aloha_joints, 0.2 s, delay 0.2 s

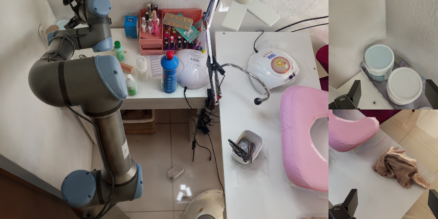R joints -72 -55 -111 -77 81 16, 379 -368 418, 47 -2 -88, -2 -100 1, 88. L joints -34 -116 -100 -20 117 -34, 422 889 173, -9 67 -74, 99 12 -1, 82. Camera 67 -23 1240, 29 30 -91, 72 -70 0
[-0.602, -2.032, -1.742, -0.350, 2.046, -0.599, 0.93, -1.261, -0.957, -1.939, -1.345, 1.415, 0.274, 1.00]

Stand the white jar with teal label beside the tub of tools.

[-0.585, -2.150, -1.660, -0.321, 2.102, -0.662, 0.93, -1.261, -0.957, -1.939, -1.345, 1.415, 0.274, 1.00]
